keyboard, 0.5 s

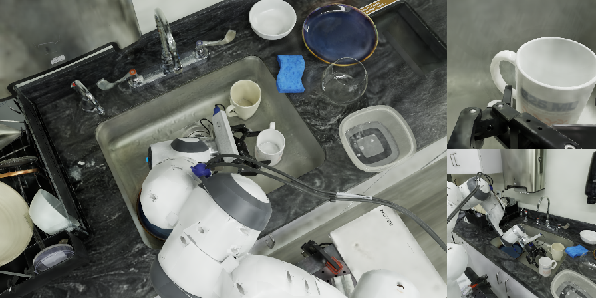R 120 1085 452, 89 38 25, 27 1 -96, 88. Camera 999, 0 92 38, 100 0 0

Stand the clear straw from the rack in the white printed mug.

> a88 r76 s53 i3 e20 j23
